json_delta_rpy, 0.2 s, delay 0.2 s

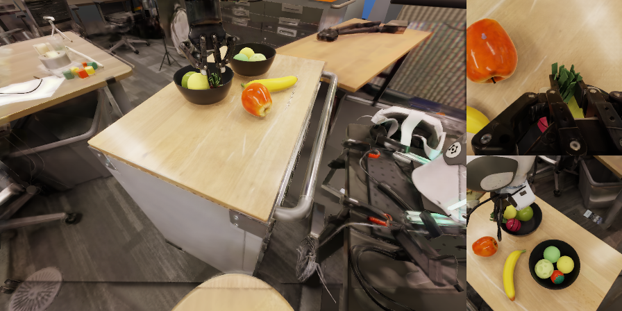R 601 57 85, -27 30 -92, 76 66 -1, 23. Camera 370 446 305, 29 -61 -74, -91 -41 -2

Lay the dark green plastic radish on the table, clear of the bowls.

{"arm": {"position": {"x": -3.4, "y": -1.2, "z": 9.8}, "grip": 0.00}}
